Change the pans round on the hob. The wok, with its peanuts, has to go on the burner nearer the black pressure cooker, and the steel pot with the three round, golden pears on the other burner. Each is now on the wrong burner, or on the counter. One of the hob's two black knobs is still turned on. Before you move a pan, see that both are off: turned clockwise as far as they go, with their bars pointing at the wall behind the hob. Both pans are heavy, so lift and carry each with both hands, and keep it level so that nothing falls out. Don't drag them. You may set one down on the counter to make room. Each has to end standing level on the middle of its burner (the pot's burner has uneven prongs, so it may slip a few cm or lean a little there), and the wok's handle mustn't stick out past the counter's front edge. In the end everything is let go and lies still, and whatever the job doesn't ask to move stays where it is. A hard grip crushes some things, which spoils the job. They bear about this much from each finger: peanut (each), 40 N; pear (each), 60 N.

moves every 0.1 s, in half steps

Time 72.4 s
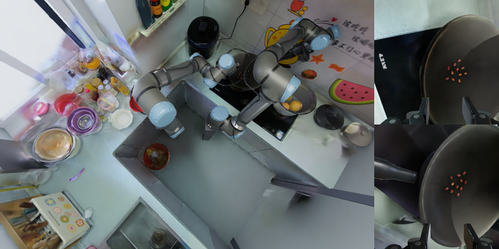C575 R660732436447584509416449481044 L577730406536585537571449549044

hold
hold
hold
hold
hold
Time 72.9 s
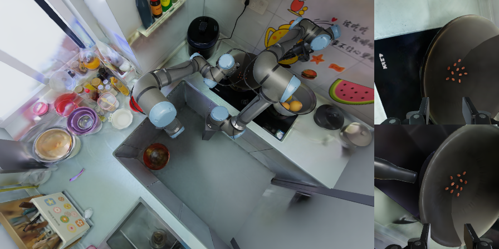C575 R660732436447584509416449481044 L577730406536585537571449549044

done
